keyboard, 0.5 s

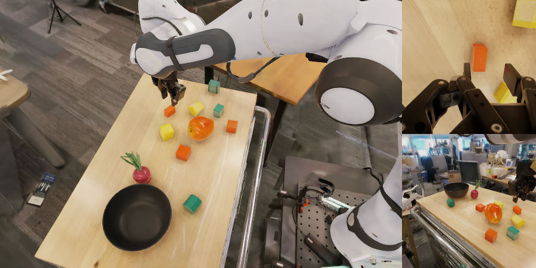R -103 647 608, 0 100 0, 74 0 -67, 45. Camera 722, 0 81 59, 100 0 0

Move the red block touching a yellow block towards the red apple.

> s1
